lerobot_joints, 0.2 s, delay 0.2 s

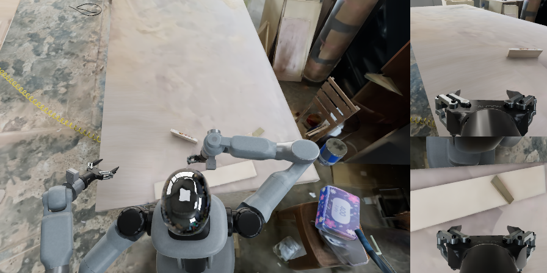R joints -136 -47 113 125 5 10 -71, 310 -14 890, 3 27 -96, -2 96 27, 101. L joints 137 -49 -111 -123 -58 31 47, 297 431 939, 73 -35 -59, -41 -91 3, 101. Camera -92 -43 1996, 46 -1 -89, 1 -100 1
{"right_j1.pos": -136.3, "right_j2.pos": -47.3, "right_j3.pos": 113.3, "right_j4.pos": 125.3, "right_j5.pos": 5.3, "right_j6.pos": 9.8, "right_j7.pos": -70.5, "right_grip.pos": 100, "left_j1.pos": 137.2, "left_j2.pos": -48.6, "left_j3.pos": -110.9, "left_j4.pos": -123.0, "left_j5.pos": -58.5, "left_j6.pos": 30.7, "left_j7.pos": 46.5, "left_grip.pos": 100}

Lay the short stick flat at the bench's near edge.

{"right_j1.pos": -137.0, "right_j2.pos": -65.5, "right_j3.pos": 113.9, "right_j4.pos": 126.5, "right_j5.pos": -3.4, "right_j6.pos": 15.9, "right_j7.pos": -74.7, "right_grip.pos": 100, "left_j1.pos": 137.2, "left_j2.pos": -48.6, "left_j3.pos": -110.9, "left_j4.pos": -123.0, "left_j5.pos": -58.5, "left_j6.pos": 30.7, "left_j7.pos": 46.5, "left_grip.pos": 100}
